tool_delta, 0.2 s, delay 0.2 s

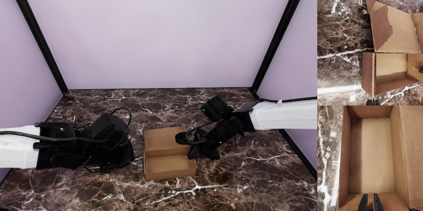R 107 515 326, -59 80 -5, -6 2 100, 9. L -93 465 288, 40 81 43, 87 -49 12, 0. Camera 580, -1 65 76, 100 1 0

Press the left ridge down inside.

R497503504501501499491 L500500500
